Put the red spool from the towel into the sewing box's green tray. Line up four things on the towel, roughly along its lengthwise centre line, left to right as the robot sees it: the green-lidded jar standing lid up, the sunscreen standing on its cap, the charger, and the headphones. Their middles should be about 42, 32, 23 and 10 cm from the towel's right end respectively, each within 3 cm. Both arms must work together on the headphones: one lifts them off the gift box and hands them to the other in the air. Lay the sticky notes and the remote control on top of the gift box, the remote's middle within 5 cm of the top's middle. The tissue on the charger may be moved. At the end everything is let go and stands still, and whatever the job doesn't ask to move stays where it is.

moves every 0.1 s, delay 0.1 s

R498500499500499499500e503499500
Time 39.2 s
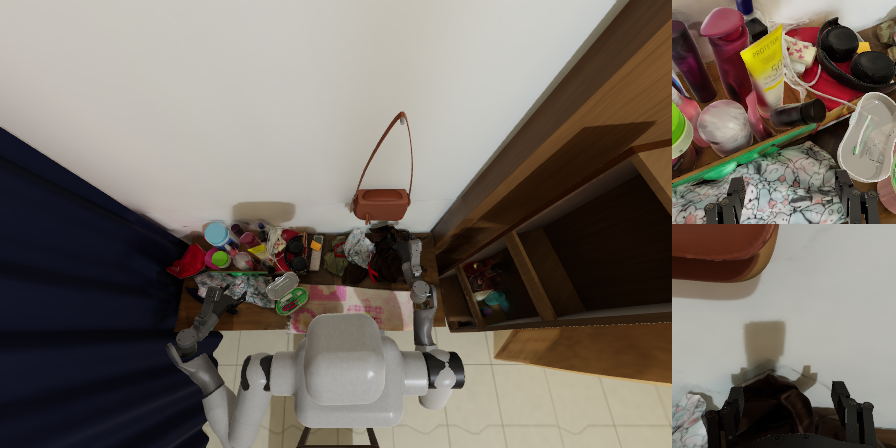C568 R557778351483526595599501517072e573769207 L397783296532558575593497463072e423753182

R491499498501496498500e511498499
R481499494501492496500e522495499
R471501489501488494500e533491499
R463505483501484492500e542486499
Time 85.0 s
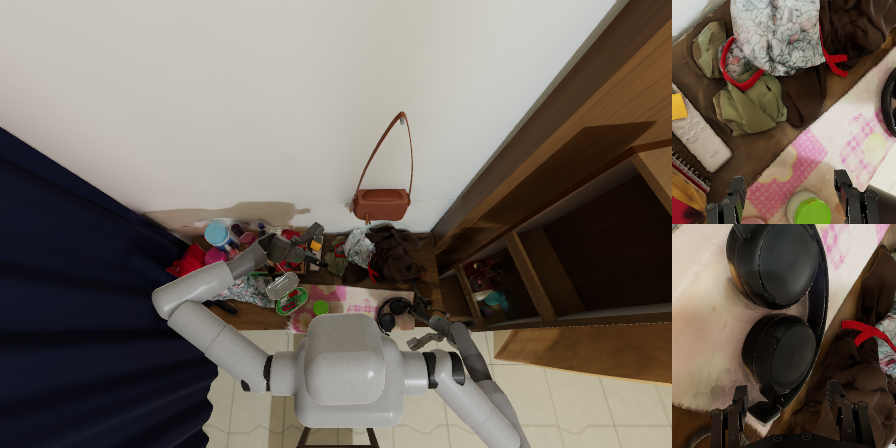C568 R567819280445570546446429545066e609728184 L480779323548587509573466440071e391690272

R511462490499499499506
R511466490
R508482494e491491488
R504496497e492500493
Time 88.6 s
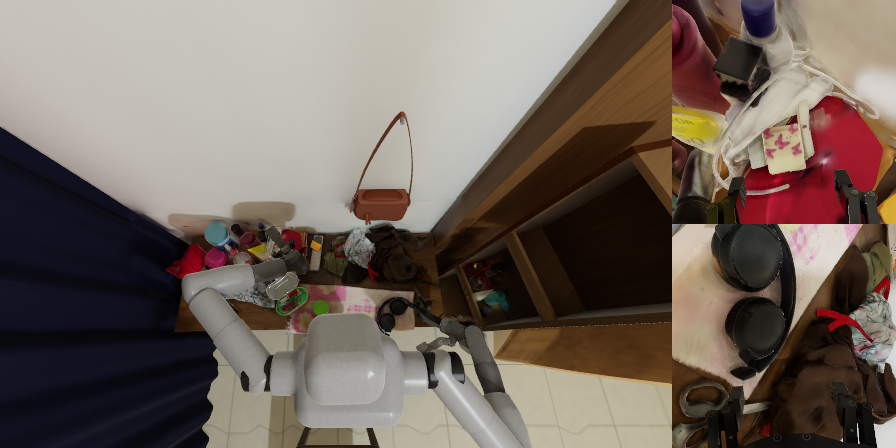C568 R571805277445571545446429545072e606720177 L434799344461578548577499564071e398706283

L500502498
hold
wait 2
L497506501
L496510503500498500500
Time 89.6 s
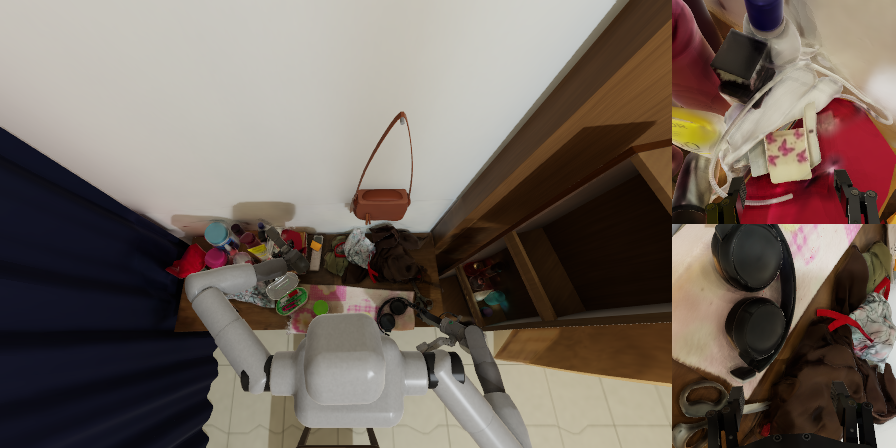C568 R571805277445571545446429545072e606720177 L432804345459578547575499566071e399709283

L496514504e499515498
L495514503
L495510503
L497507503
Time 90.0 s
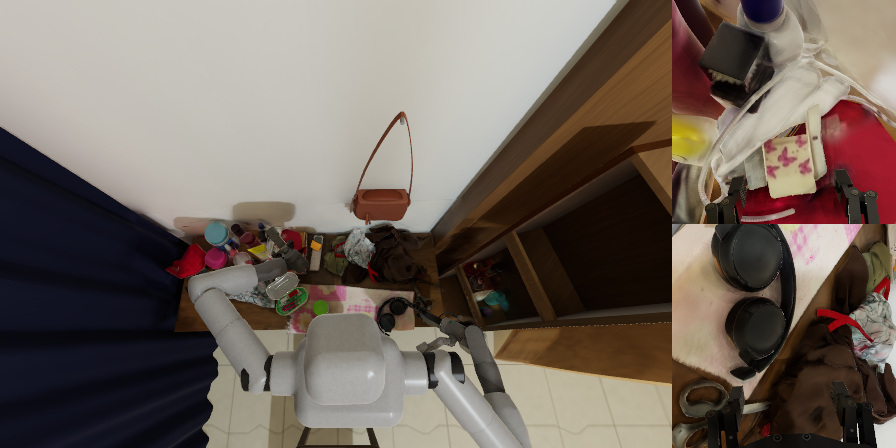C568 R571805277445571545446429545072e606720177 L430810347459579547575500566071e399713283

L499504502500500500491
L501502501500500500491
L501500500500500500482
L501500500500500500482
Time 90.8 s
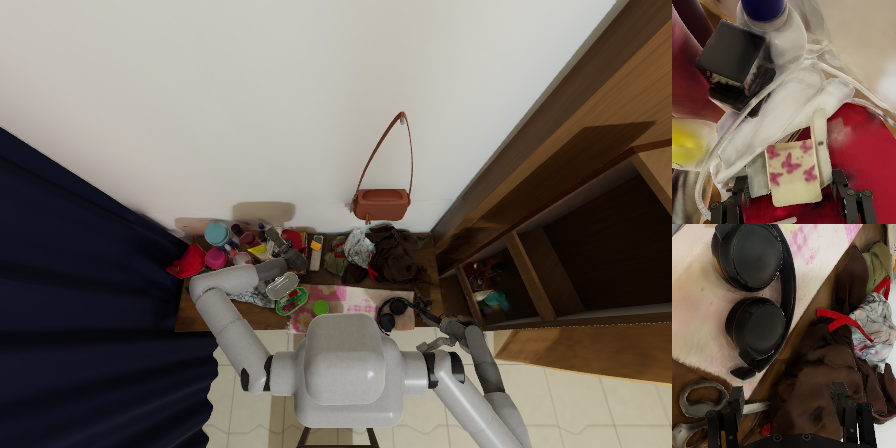C568 R571805277445571545446429545072e606720177 L430811347459578547575500566066e400713283

L500486500
L501474501e491493493
L502467501e490490492
L509465497
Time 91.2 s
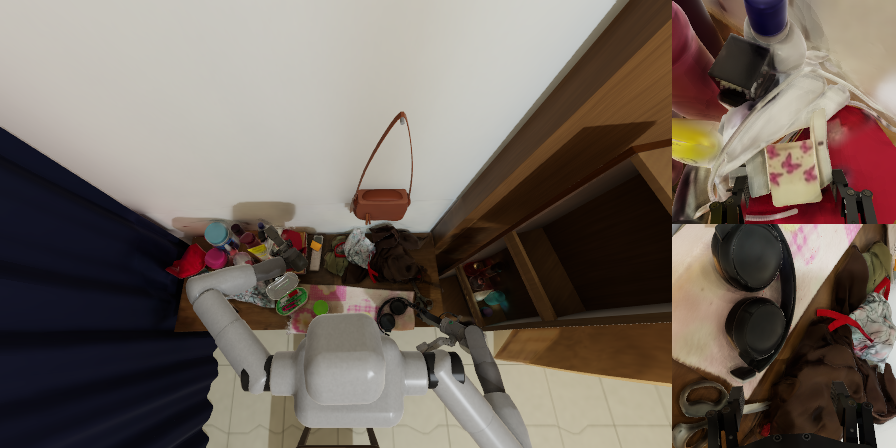C568 R571805277445571545446429545072e606720177 L430803346459579546575501566066e398711282

L516466493
L519472491
L518477491
L511487495
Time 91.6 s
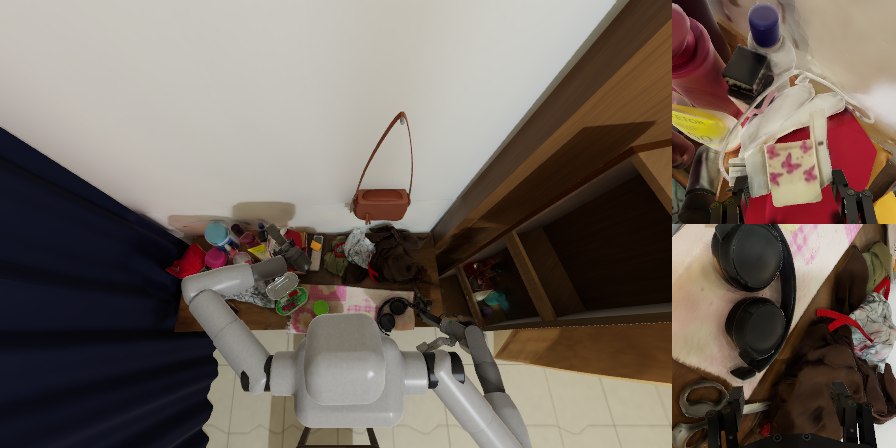C568 R571805277445571545446429545072e606720177 L436793342459579545574500567066e398706282

L503493500
hold
hold
hold
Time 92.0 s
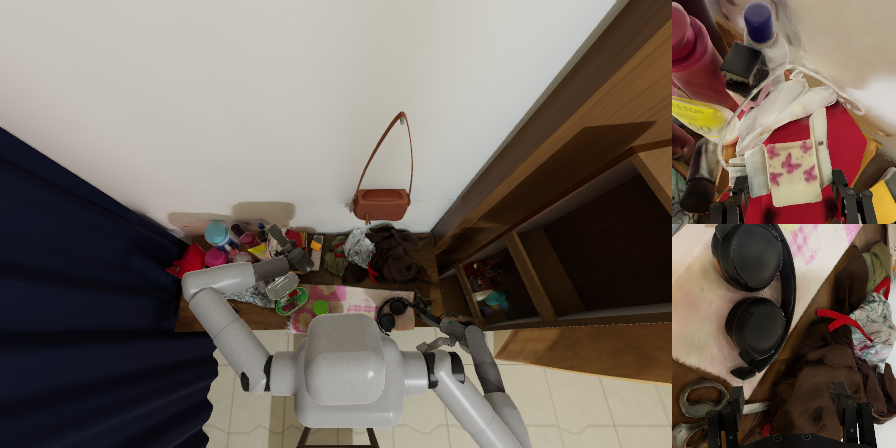C568 R571805277445571545446429545072e606720177 L437791342459579546575500566066e399703283

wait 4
L504500503500503500490e500500500
L516500508502511500490e502501502
L534500513504522501490e505502504
L553502511505532502490e508503507
L572505503505540501490e510504508
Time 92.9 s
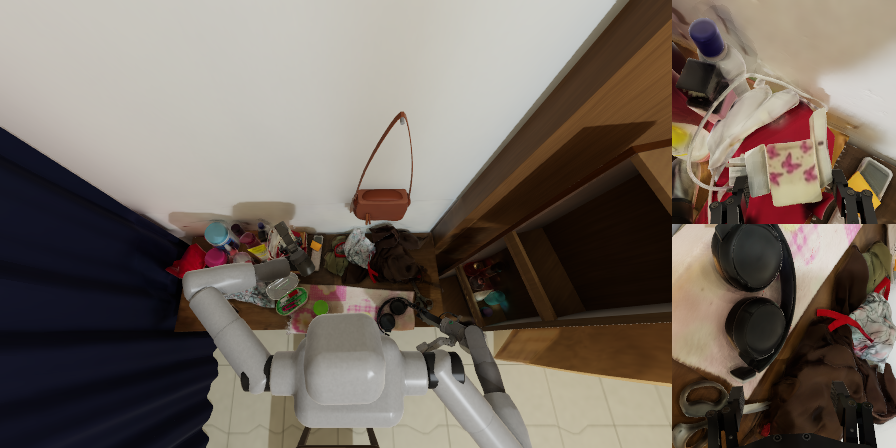C568 R571805277445571545446429545072e606720177 L446790347470575559588498548066e400703284

L587508489504547501490e511505509
L596510470503551501490e512505509
L597513447501554502490e513506510
L591516426499555503490e514506510
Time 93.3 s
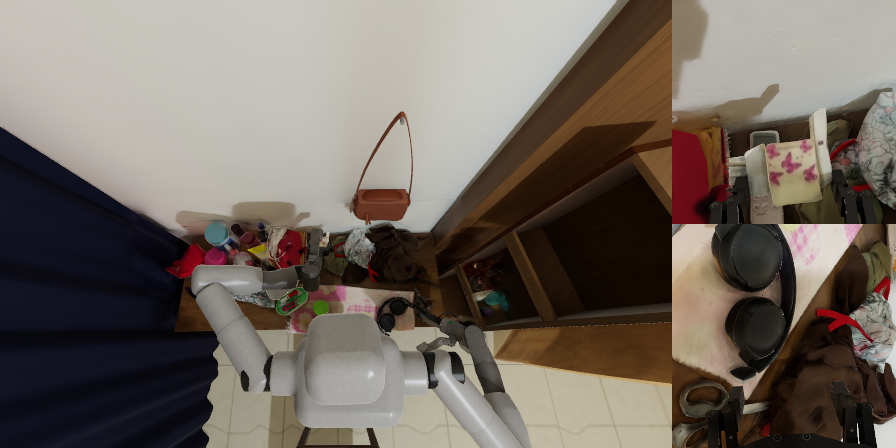C568 R571805277445571545446429545072e606720177 L483792342515570570598499480066e404705288

L578518410497553504490e514507509
L561519402496550504490e514507509
L542518401495545505490e513506508
L524516410495538506490e512506507
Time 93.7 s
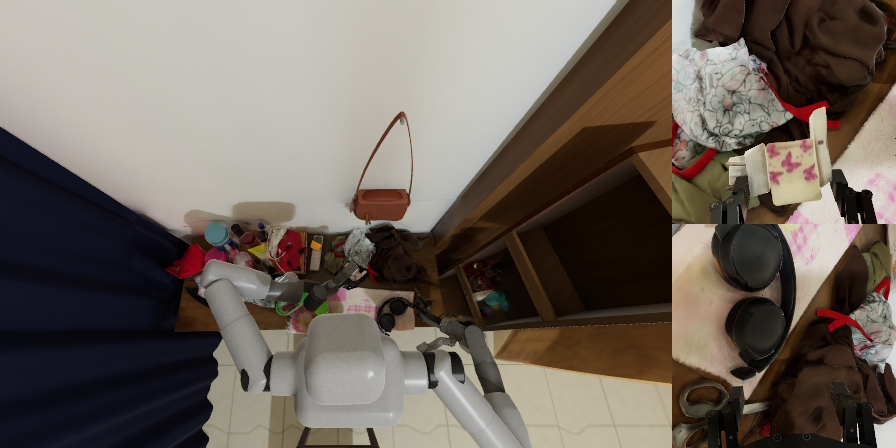C568 R571805277445571545446429545072e606720177 L513798307555573541558502418065e409707291

L512513423496532505490e510505505
L504510442497523504490e507504504
L500507465498513503490e505503502
L500503484498506501490e502501501
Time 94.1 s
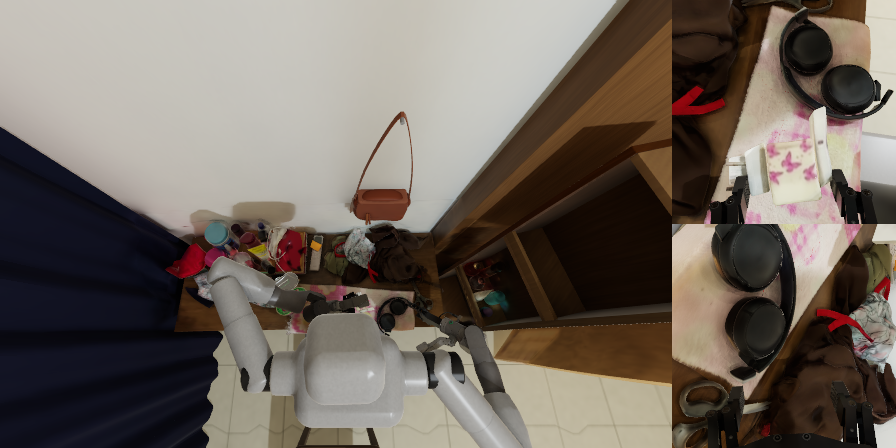C568 R571805277445571545446429545072e606720177 L518802280561578514521501402065e413708293

L500501495
hold
hold
hold
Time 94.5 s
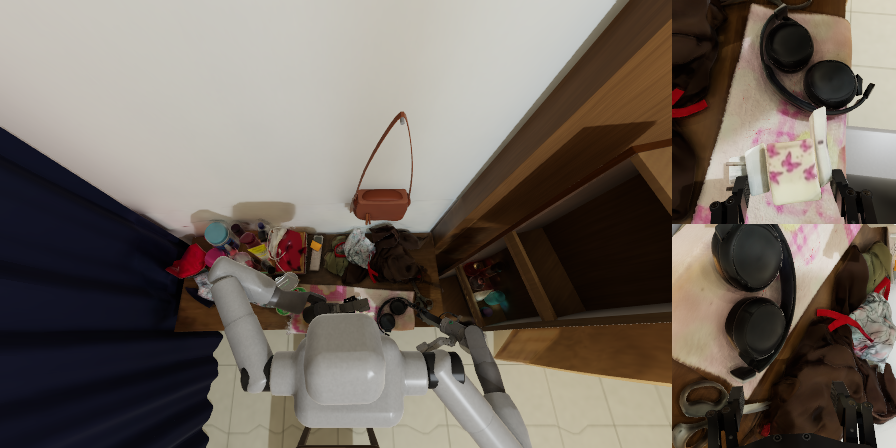C568 R571805277445571545446429545072e606720177 L518803278561579511518499402065e413709293

L500507500
L500512500
L500516498
L500511498e496517496
L500512497e495519495
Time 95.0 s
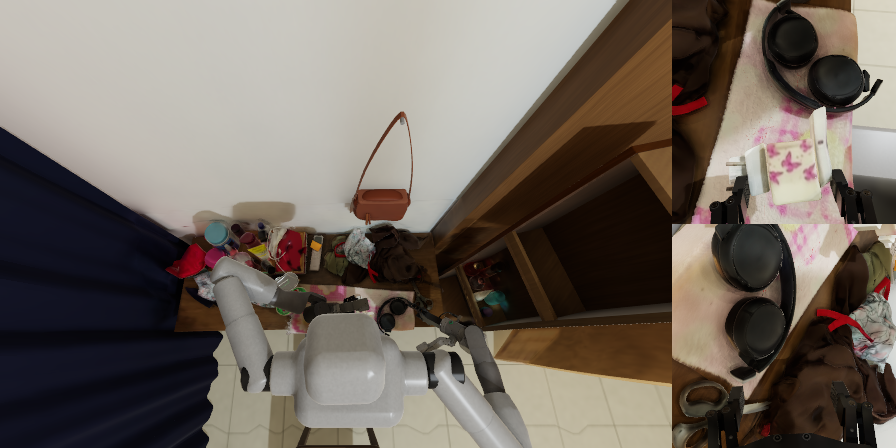C568 R571805277445571545446429545072e606720177 L518807278561579511517500402065e414711293

L501513498
L500515498
L500511498
L500512498e497515495
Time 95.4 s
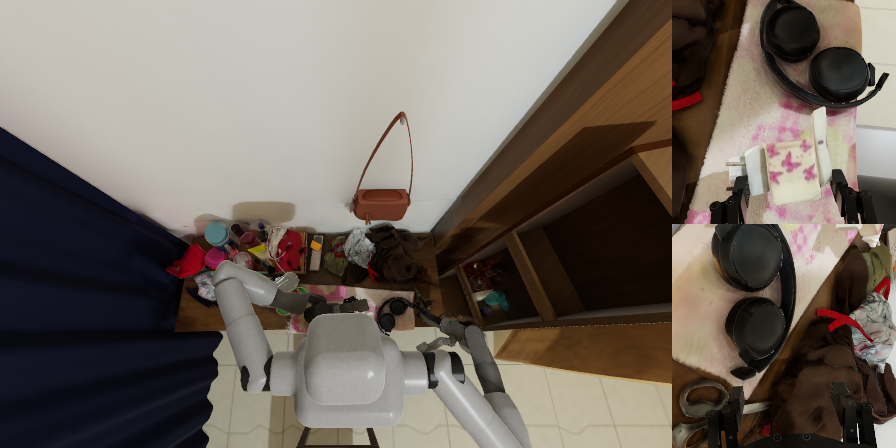C568 R571805277445571545446429545072e606720177 L518811278561579511518500402065e413717292

L501513498e497518494
L500516498
L500511498
L501511498
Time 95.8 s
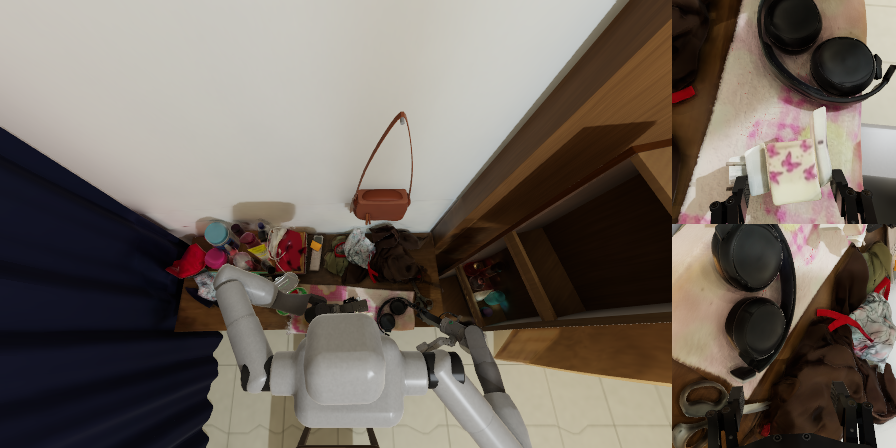C568 R571805277445571545446429545072e606720177 L518817278561579511518500402065e413722290

L501513498
L500516497e499517494
L500511497e496516492
L500511498
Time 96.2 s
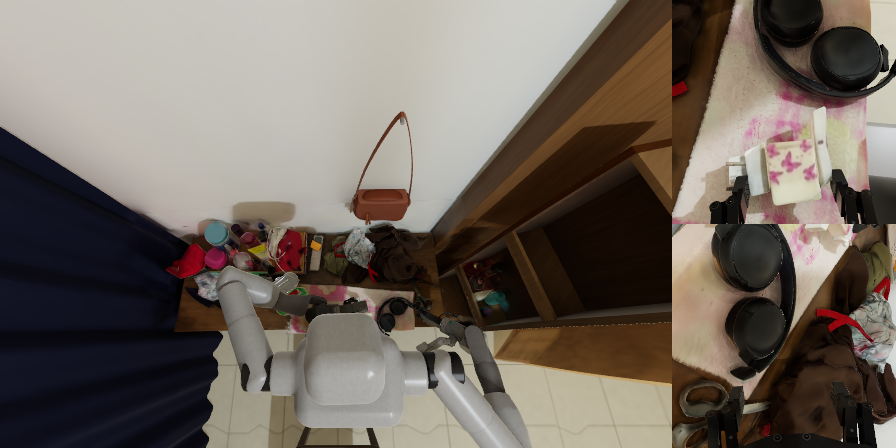C568 R571805277445571545446429545072e606720177 L518821278561579511517500401065e413725290

L501513499
L500515498
L501513497
L501510498
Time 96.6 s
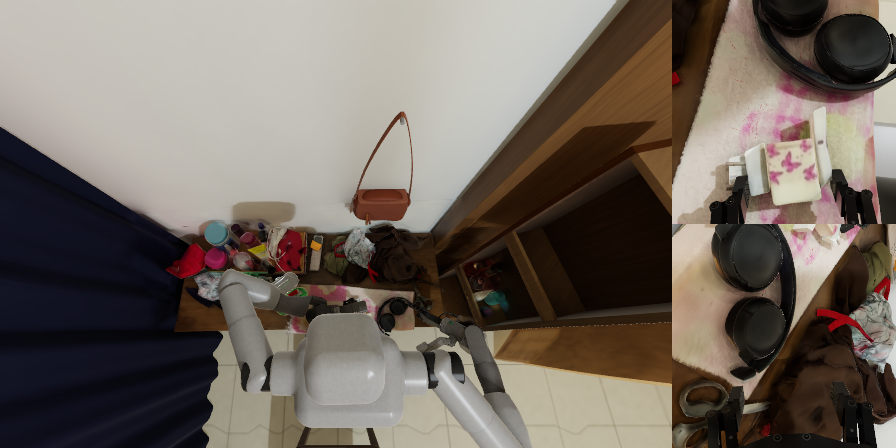C568 R571805277445571545446429545072e606720177 L518826278561579511518500402065e413729288

L501506497500500500514e498509495
L500503497500500500508e497507495
L500501498499499500506
hold
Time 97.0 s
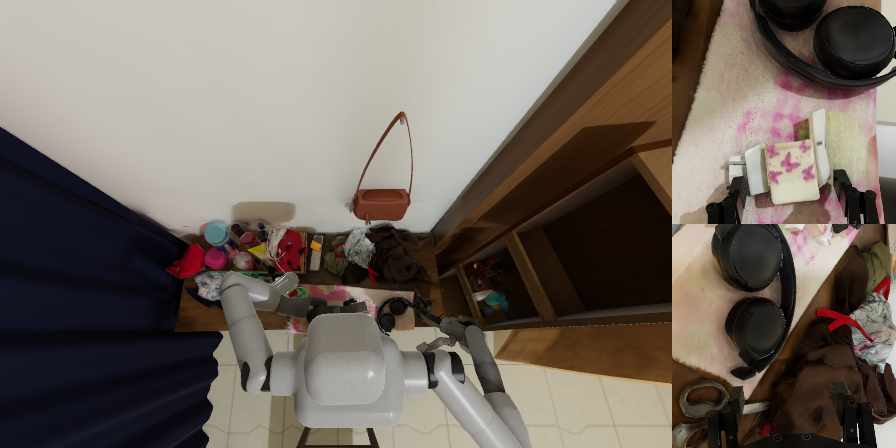C568 R571805277445571545446429545072e606720177 L518828278561579511518500402071e413731287

hold
hold
hold
L500488500
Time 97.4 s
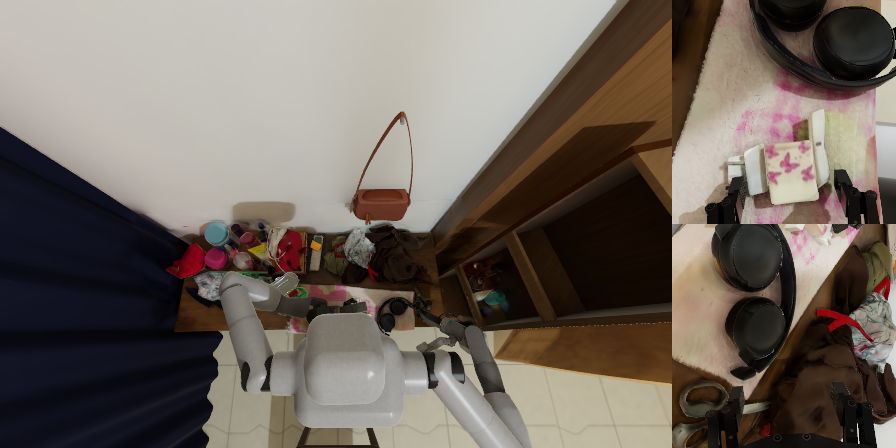C568 R571805277445571545446429545072e606720177 L518828278561579511518500402071e413731287

L500476500
L502467502501500499491
L502465502501501499491
L501478501501501499482
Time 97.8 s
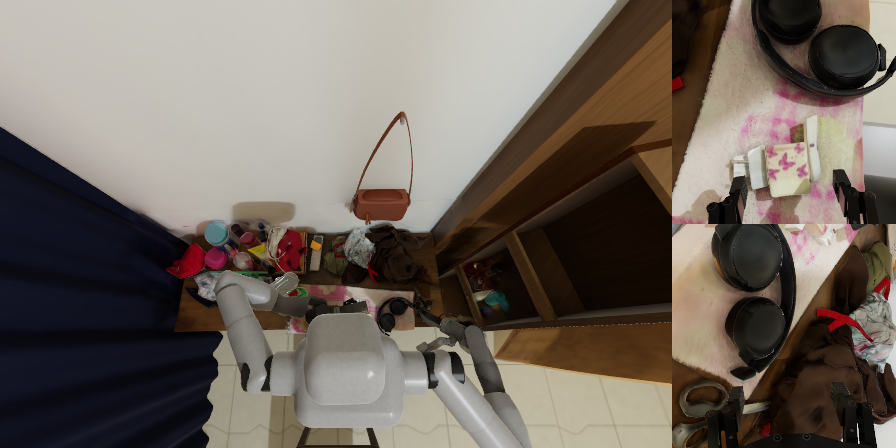C568 R571805277445571545446429545072e606720177 L518819277560579511518499402067e411727287

L501491502501500500482
L500499501500500500482
L501499500500500500482
L501499501500500500482
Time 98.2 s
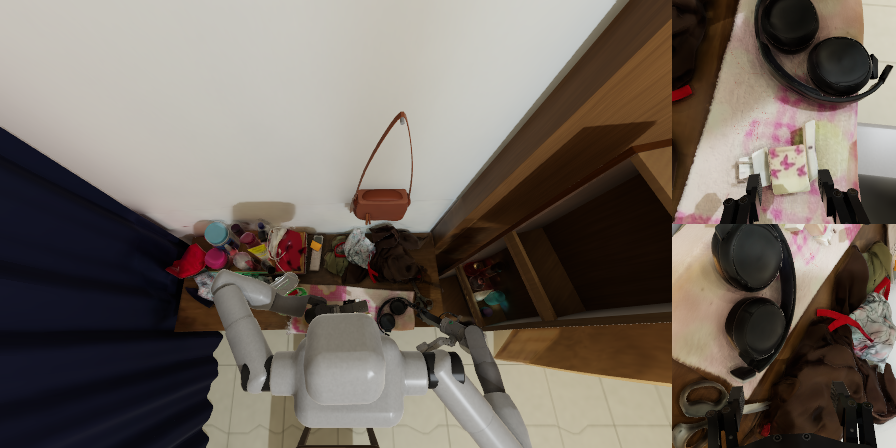C568 R571805277445571545446429545072e606720177 L518815277561579511518500402040e409725287

L501500501500500500484
L501499500500500500491
hold
hold
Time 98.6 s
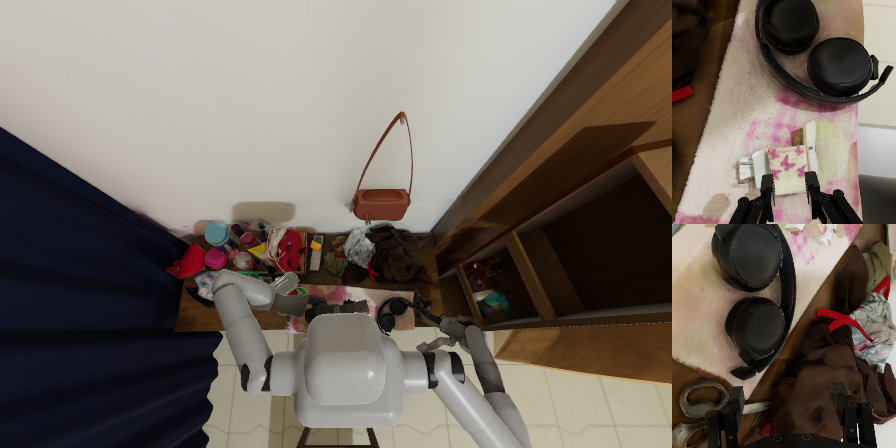C568 R571805277445571545446429545072e606720177 L518815278560579511518500402025e409725287

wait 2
L498500503e499499500
L494501510502501501500e496494500
L486503522503502503500e493489499
L477505534504502505500e489483498
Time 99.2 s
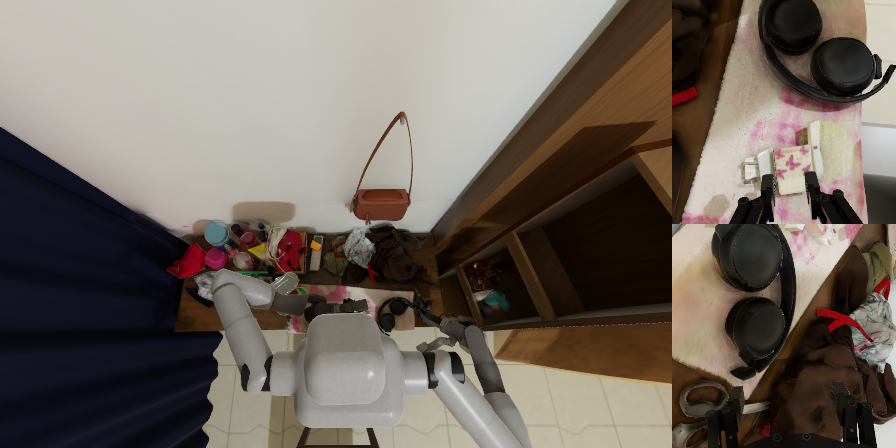C568 R571805277445571545446429545072e606720177 L517815280560579511516501401025e409723287

L469503546505501506500e486478496
L461501554506501507500e483473494
L453497561506501509500e481470491
L444492565506500510500e480469488
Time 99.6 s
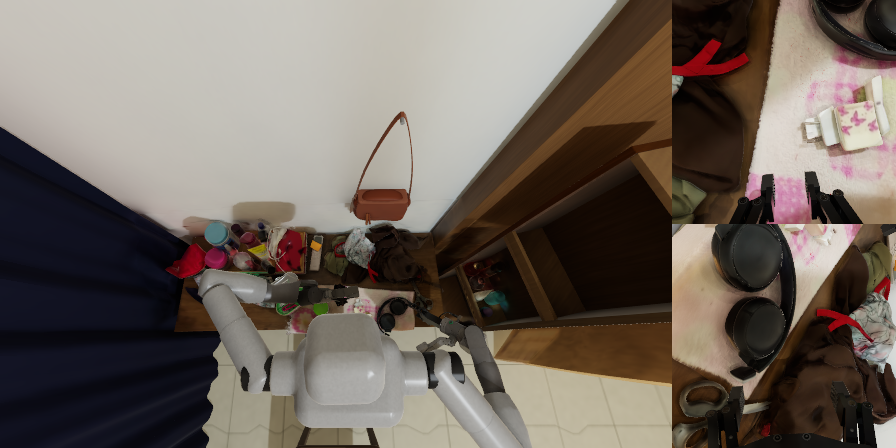C568 R571805277445571545446429545072e606720177 L502816299552584514511509401025e402713285

L437486567506499510500e479468485
L430480566505498511500e479468482
L425473563504496512500e480470479
L421466558503493511500e480473476
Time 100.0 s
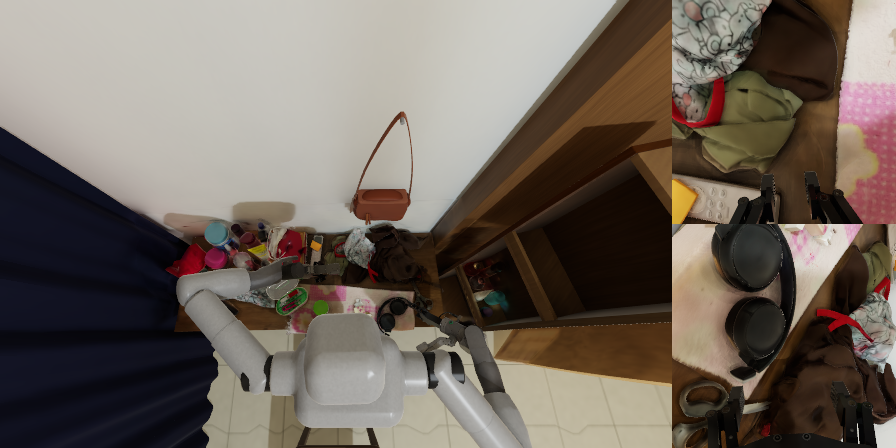C568 R571805277445571545446429545072e606720177 L479810321541590518510515402025e395702279

L420461551501492510500e481476474
L421458543500491509500e482480473
L424457534500490508500e484483472
L429458523500489506500e485487472
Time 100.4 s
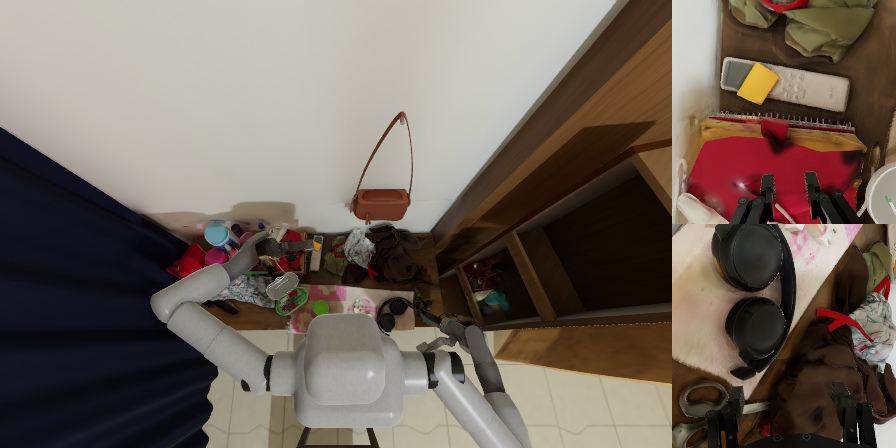C568 R571805277445571545446429545072e606720177 L447795338526594521517517403025e388693269

L436460515499489504500e487490474
L445464509498490502500e489493477
L454468505498491501500e491496480
L463475501499492500500e493498483
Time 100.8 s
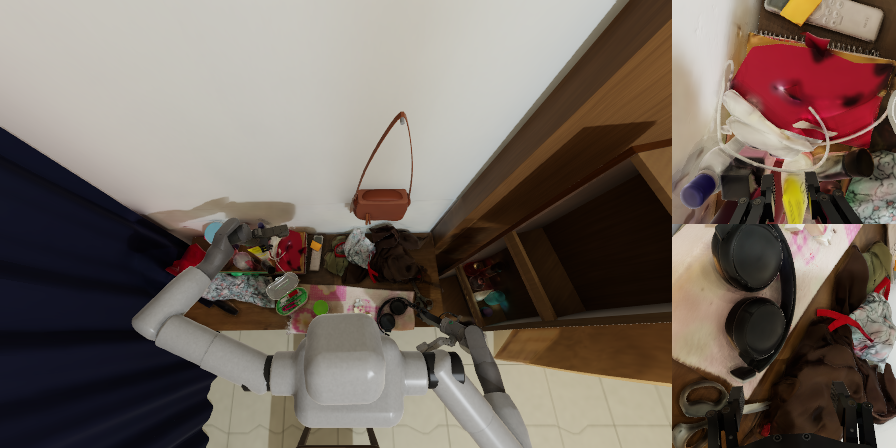C568 R571805277445571545446429545072e606720177 L422778343517596521530515406025e383689259

L473482500499494500500e495499487
L483490499499496500500e497500493
L493496500e499500497
L497499500
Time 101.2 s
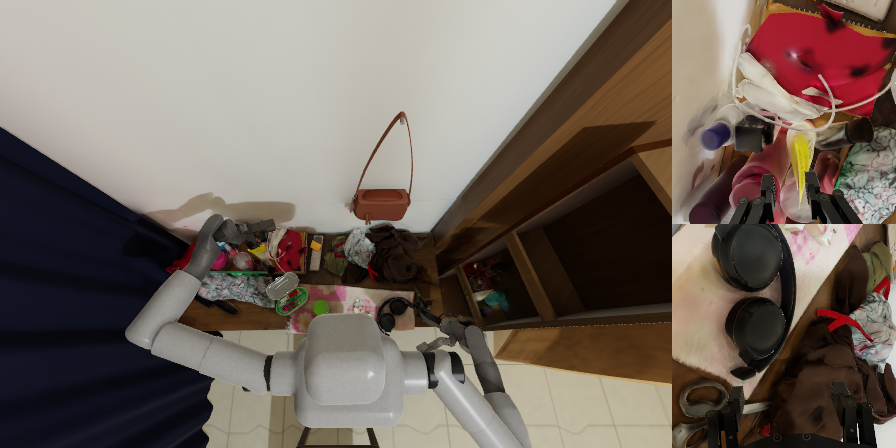C568 R571805277445571545446429545072e606720177 L415773343516596521535514407025e382688255

L498501499
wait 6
L501506498
L503511497
L503510496
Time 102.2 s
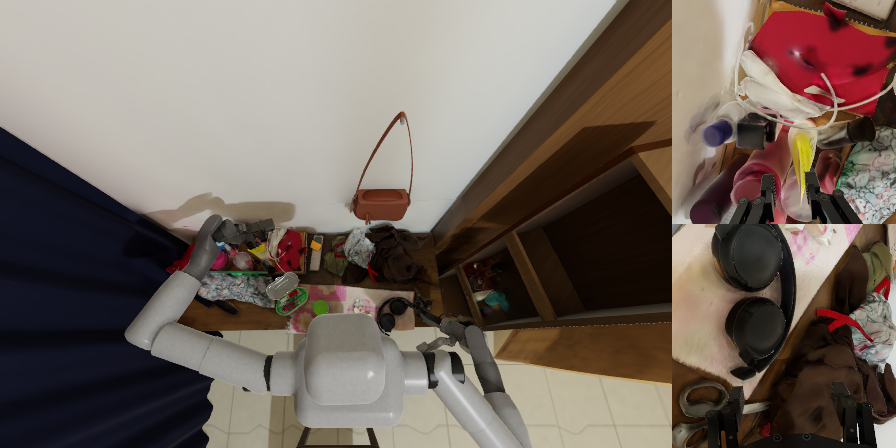C568 R571805277445571545446429545072e606720177 L415774343516596521536514408025e381689255

L502511496e497513500
L502514498e497515500
L504512498
L502511499
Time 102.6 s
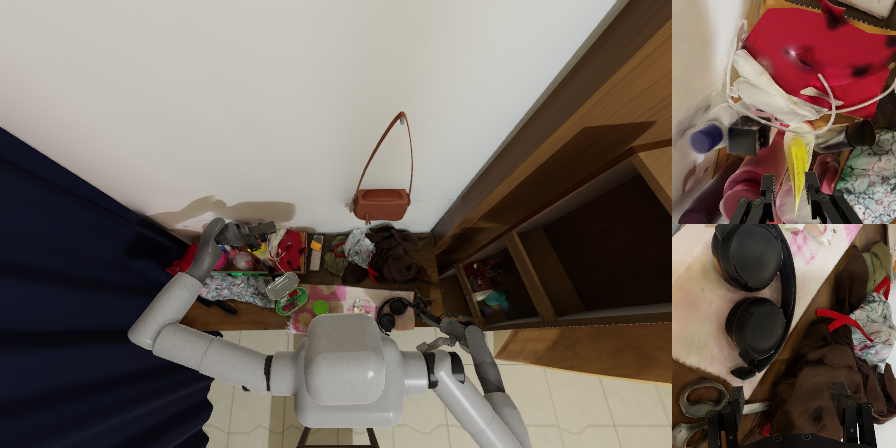C568 R571805277445571545446429545072e606720177 L415778342516596521536514408025e381692255

L501512500
L501510500
L501511500
L501514500
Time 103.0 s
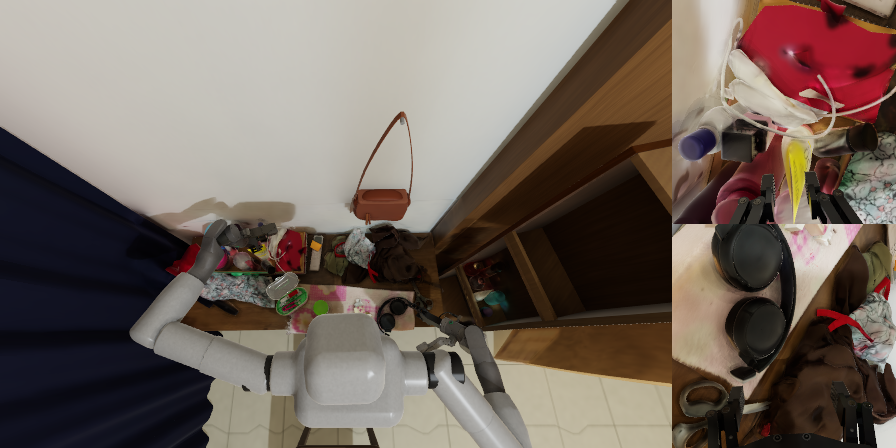C568 R571805277445571545446429545072e606720177 L415782342516596521536514408025e381694256

L501511499
L501511499
L501513501e500508503
L501511499e500508502
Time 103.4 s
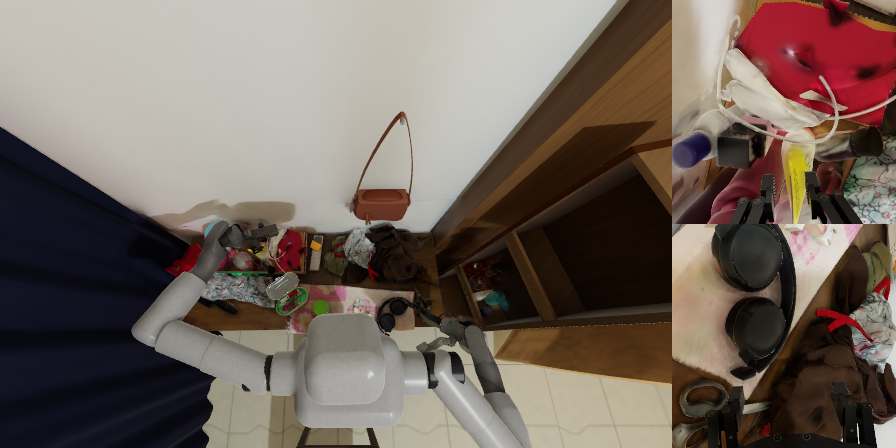C568 R571805277445571545446429545072e606720177 L415787342516596521536514408025e381695257

L501508499
L500507500
L500505500500500500492
L501503500500500500492
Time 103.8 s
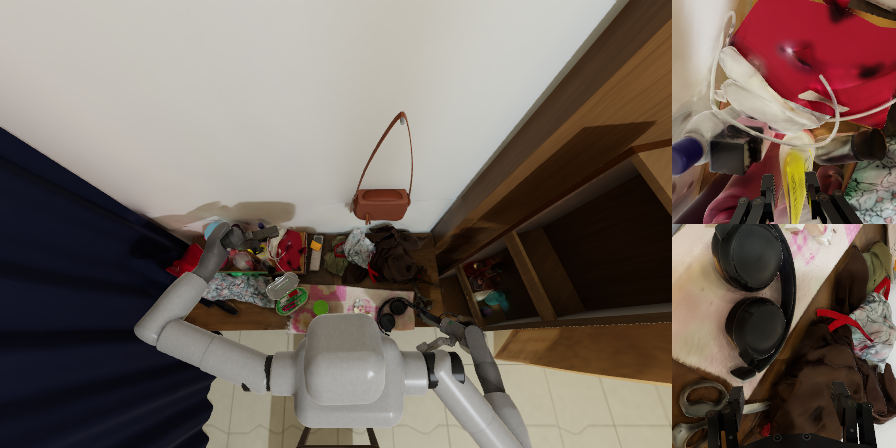C568 R571805277445571545446429545072e606720177 L415789342516596521536514408024e381696257

L502501500500500500486
L502501500500500500488
L502501500500500500490
L502501500500500500494
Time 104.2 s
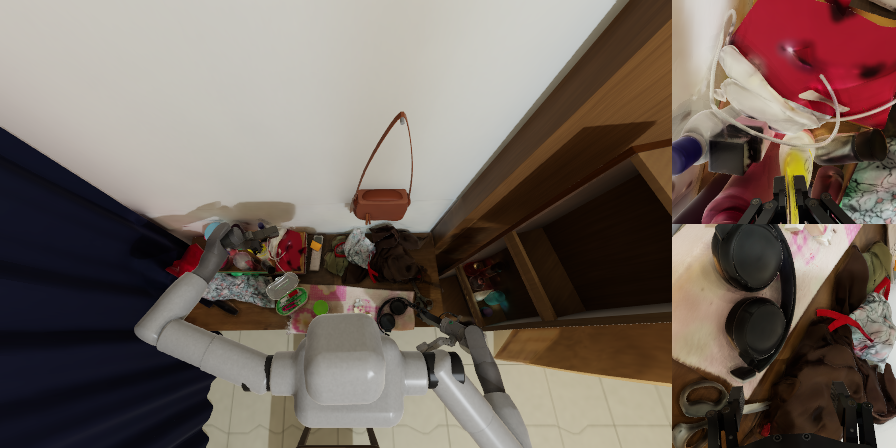C568 R571805277445571545446429545072e606720177 L415789342516596521537514408006e381696257

L501500500500501500494
L501500500500501500495
L501500500500500500495
L500492500
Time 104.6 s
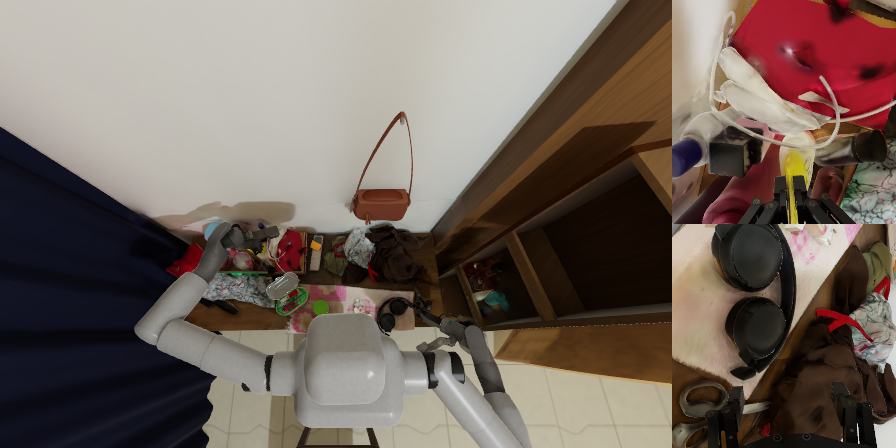C568 R571805277445571545446429545072e606720177 L415789342516596521536514408006e381696257

L500484500
L500469502
L500460502
L500454504
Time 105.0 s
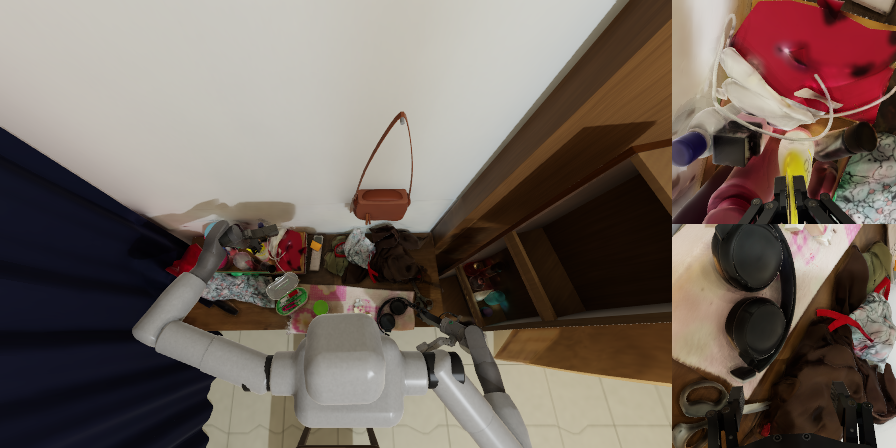C568 R571805277445571545446429545072e606720177 L415780341516597519536513408006e381694256

L499453504
L499456504
L500461504
L500477503
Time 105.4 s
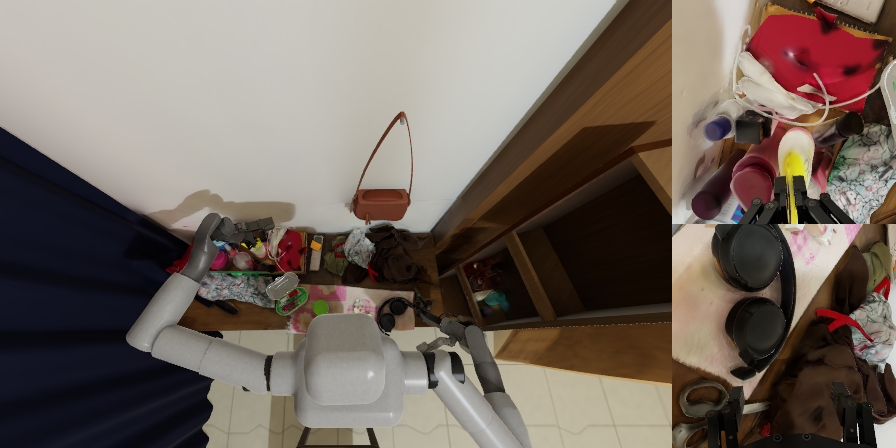C568 R571805277445571545446429545072e606720177 L415766341516597520536513408006e380691253

L499490503
L498498502
L499498502
L499498501
L499498501
hold
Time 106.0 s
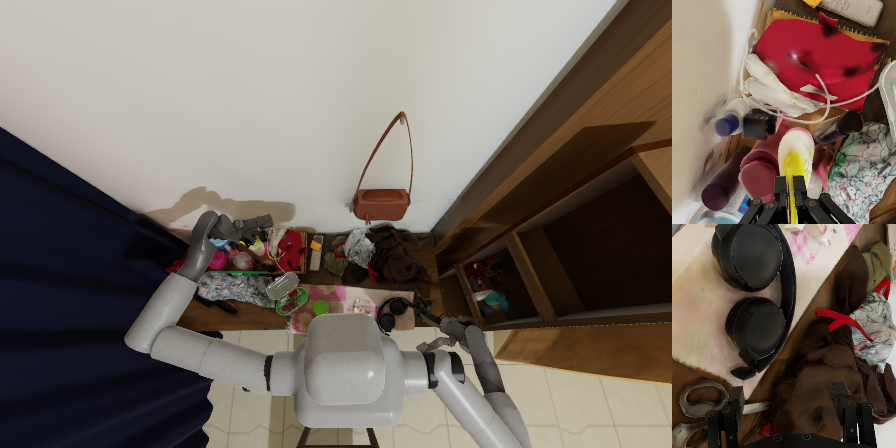C568 R571805277445571545446429545072e606720177 L415762342516597521536514408006e380690253

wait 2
L509500501501503501495e502498504
L535500503502511502495e507492514
L572501500503523504495e515485527
L603506488504533505495e524479538
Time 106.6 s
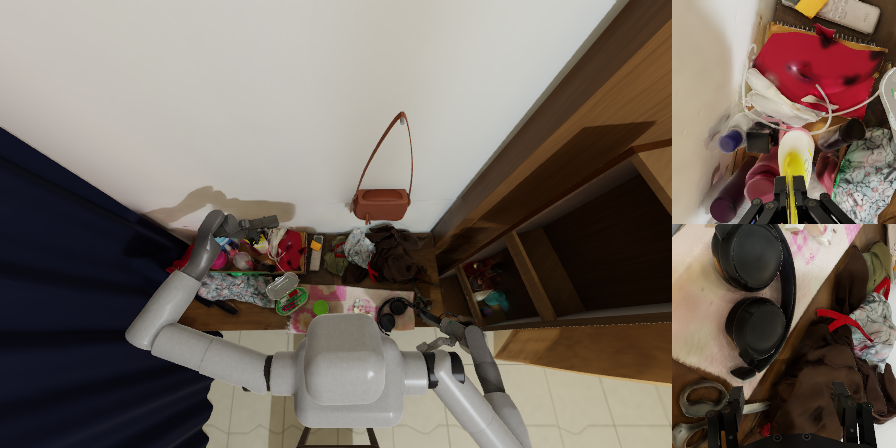C568 R571805277445571545446429545072e606720177 L428762343516596522522518404006e384687259

L623515467504539504495e533477544
L628524441502543504495e541477546
L621532414498544503495e549480546
L602534394495543501495e552483542
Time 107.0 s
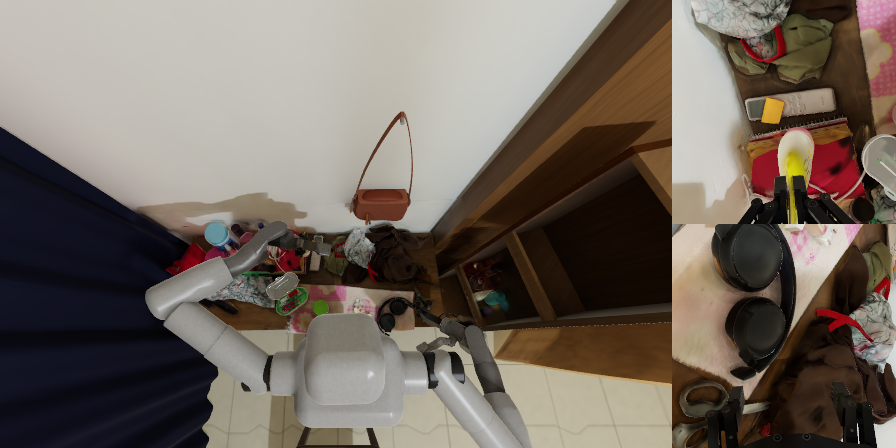C568 R571805277445571545446429545072e606720177 L472768329522596517473523406006e396679273

L576533385494539500495e551487535
L548528391493533501495e547491527
L526521410493525501495e538495520
L512512444495515500495e524498511
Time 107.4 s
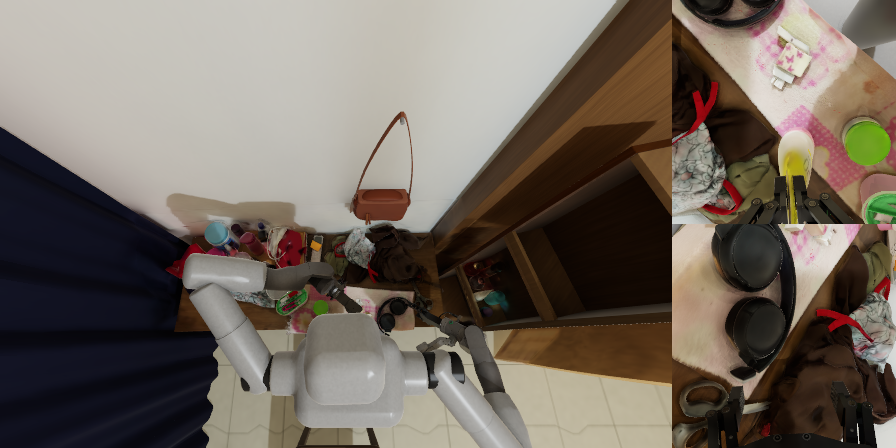C568 R571805277445571545446429545072e606720177 L501779287526597497431516430006e414674287

L503505475497506500495e510500505
L500502493
L500501498
L500501498
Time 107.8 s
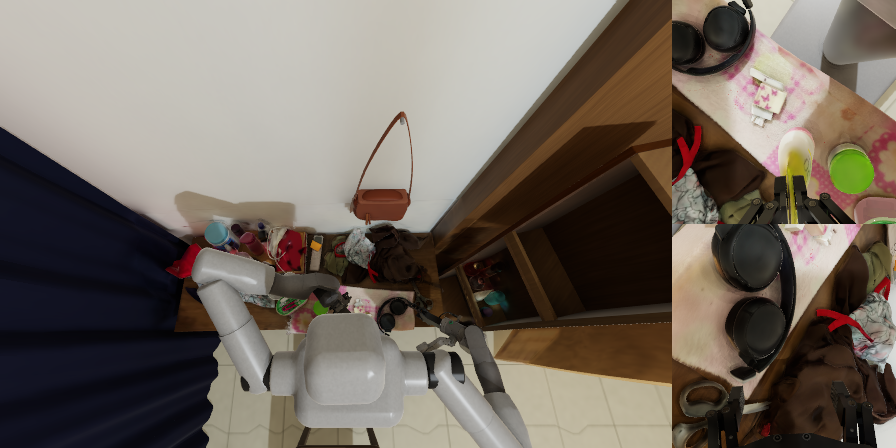C568 R571805277445571545446429545072e606720177 L503781277525596491424514436006e419674289

L499501498
L499501498
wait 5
L500506500
L500512500
L500514500
L500514500
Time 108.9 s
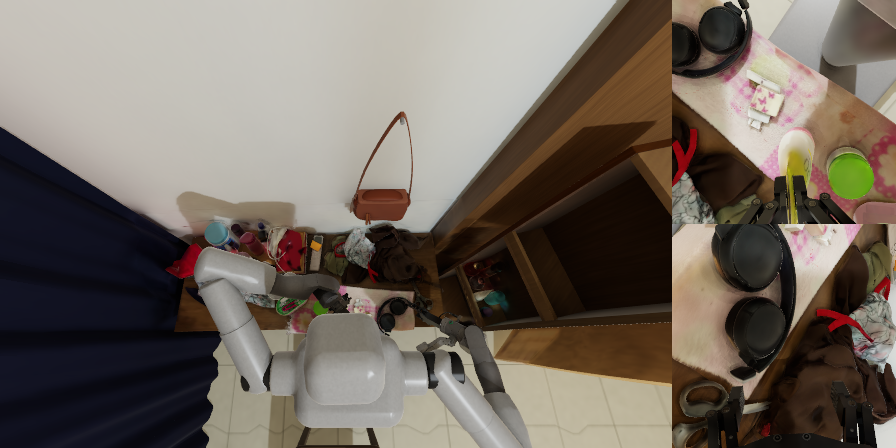C568 R571805277445571545446429545072e606720177 L503785277525596491424514436006e420676290

L500514501
L500510501
L500507501
L501507501
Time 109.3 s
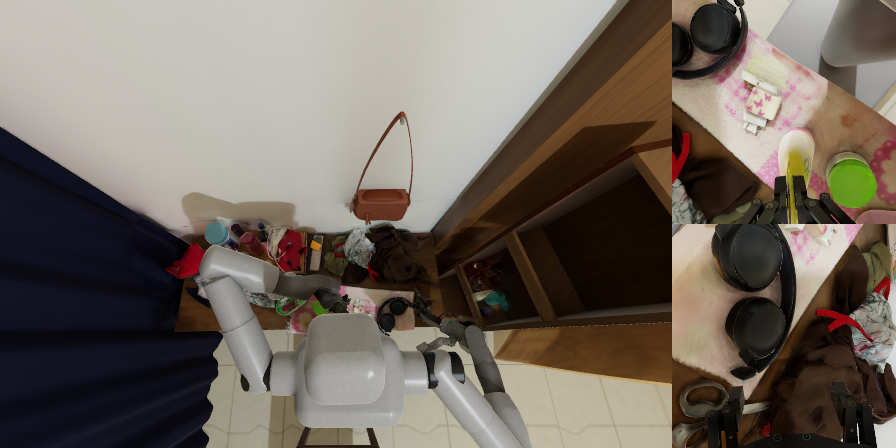C568 R571805277445571545446429545072e606720177 L503789277525596491424514436006e422678292

L500505501501500501530
L500502502501500501530
L500500502500500500524
L501500502500500500506
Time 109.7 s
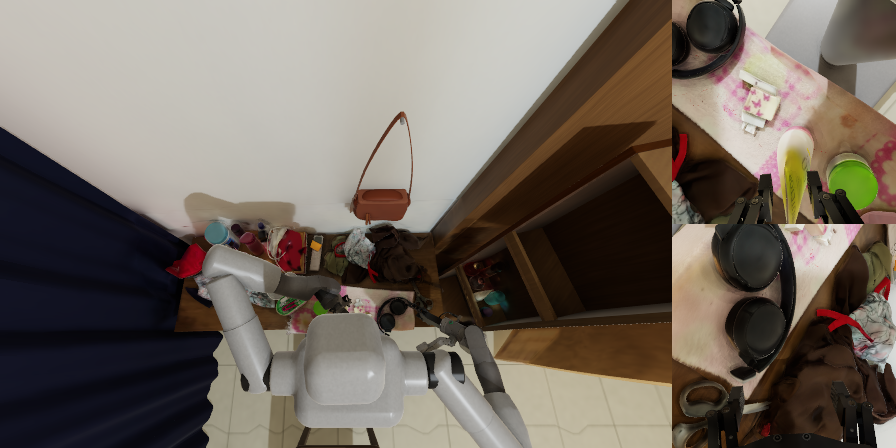C568 R571805277445571545446429545072e606720177 L503790277525596491424513436034e423679293

hold
hold
hold
L500487502
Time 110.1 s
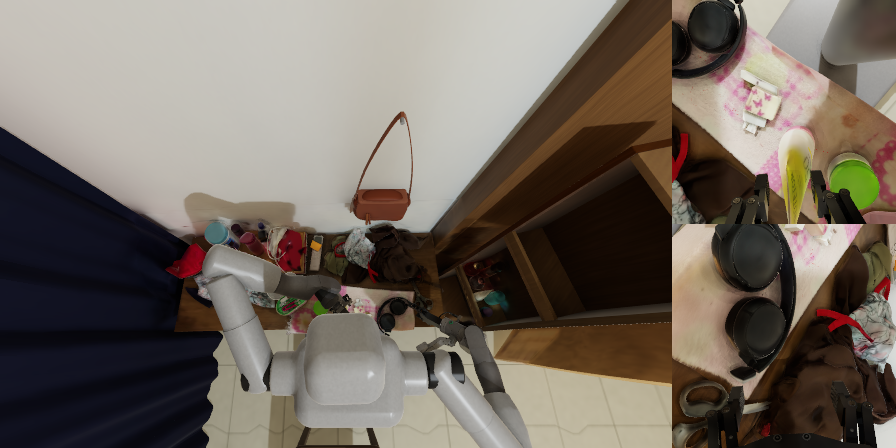C568 R571805277445571545446429545072e606720177 L503790277525596491424513436034e422678292

L500475504
L502466518501500499511
L501464529501500499511
L502466534502499499514
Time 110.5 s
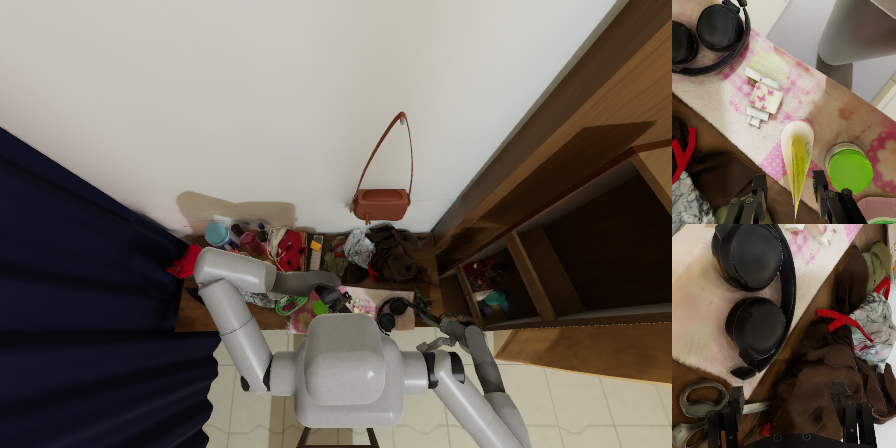C568 R571805277445571545446429545072e606720177 L503779282524597490424512436043e419673288

L502469531502499499509
L502482519501499499505
L501493509
hold
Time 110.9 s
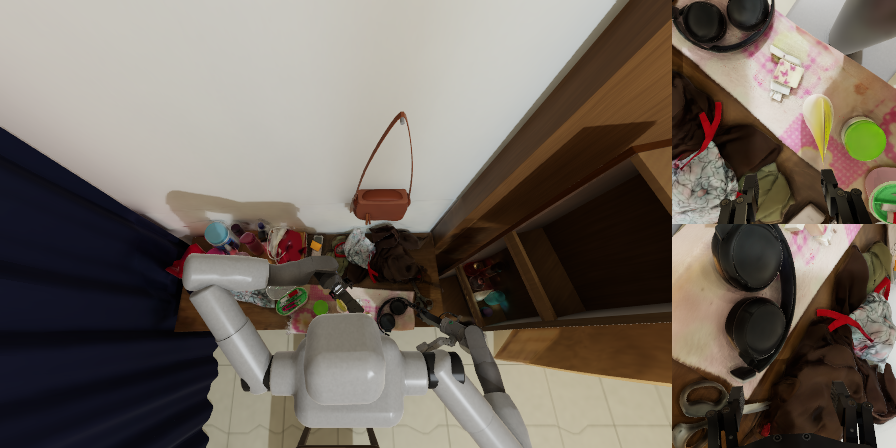C568 R571805277445571545446429545072e606720177 L503771290525596491425514436051e417669285

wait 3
L501500504e501501501
L503503515501499500500e502506505
L505507531503498500500e504513510
L506512543503496501500e506521514
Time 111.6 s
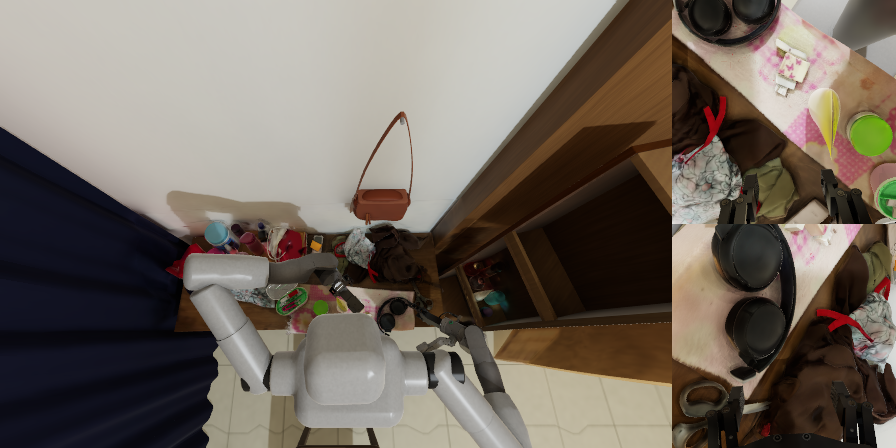C568 R571805277445571545446429545072e606720177 L504772296525597494425515435051e417672287

L504518554503494501500e507528517
L499525562503493502500e508534518
L492532566503491504500e509539518
L484538566503490506500e510542517
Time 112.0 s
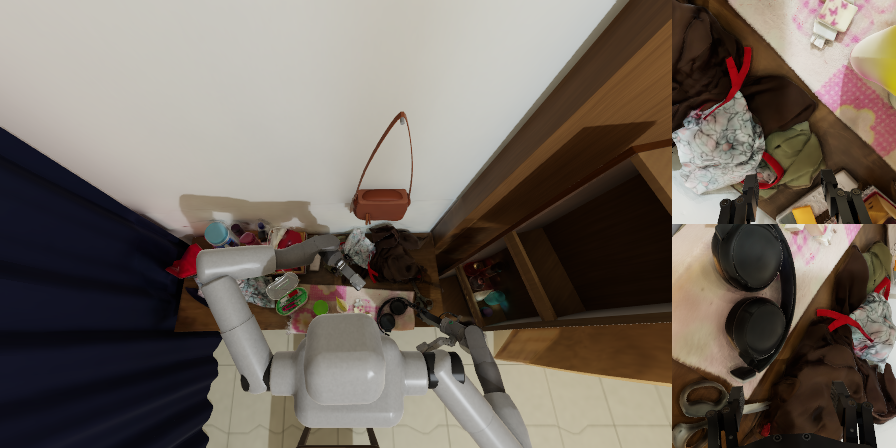C568 R571805277445571545446429545072e606720177 L503779318522598501430516431051e419681292

L475544561502489508500e510545514
L467549555501488509500e509546511
L461552545500488510500e509545507
L456551534499489511500e508542504
